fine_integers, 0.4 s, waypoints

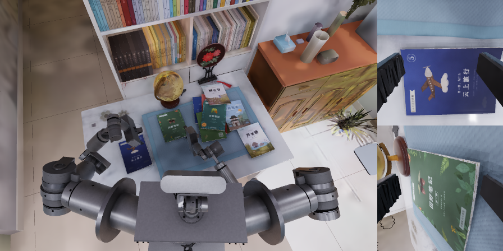R 487 16 62, 75 31 -59, -54 -22 -81, 75. L 403 295 147, 10 -26 -96, -93 -38 0, 69. Camera -146 24 1358, 47 -1 -88, 1 -100 2
48683,1636,6151,-18887,12689,-6477,7513,40260,29478,14711,24606,-16532,3447,6864

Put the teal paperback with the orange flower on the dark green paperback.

46429,678,8414,-18491,12453,-6719,9233,40279,29498,14672,24606,-16553,3445,6838
